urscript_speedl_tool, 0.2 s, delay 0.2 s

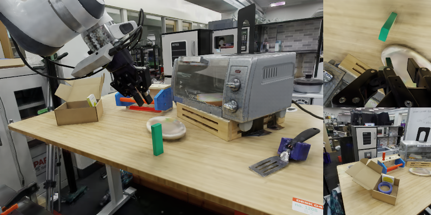R -60 143 561, 42 90 12, -79 30 53, 26. Camera 296, -2 29 96, 100 7 0

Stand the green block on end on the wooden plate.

speedl(in_tool([0.029, -0.039, 0.002, -0.17, 0.06, 0.26]), a=5)
rq_move(174)
